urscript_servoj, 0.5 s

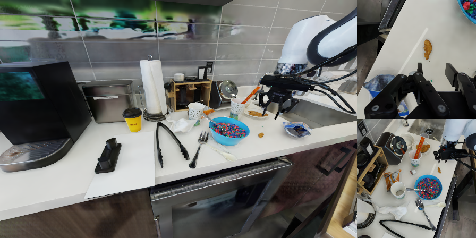R joints 3 -6 4 -159 0 154 84, 380 52 113, 0 1 -100, 98 21 0, 44. Camera 186 667 370, 74 -47 -49, -54 -84 0
servoj([0.0602, -0.1029, 0.0771, -2.7810, 0.0064, 2.6939, 1.4708])
rq_move(127)

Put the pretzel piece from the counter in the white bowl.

servoj([0.0656, 0.2185, 0.0600, -2.7418, -0.1051, 2.9745, 1.5581])
rq_move(129)
